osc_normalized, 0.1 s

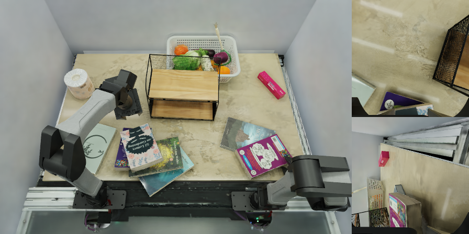R 139 -429 49, 90 0 -43, -43 -9 -90, 60. L 314 195 118, 38 2 -92, 28 -96 9, 55. Camera -154 8 959, 49 0 -87, 1 -100 0

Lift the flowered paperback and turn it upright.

[0.001, 0.005, -0.004, 0.009, 0.000, 0.001, -0.61, 0.000, 0.000, 0.000, 0.000, 0.000, 0.000, -0.47]
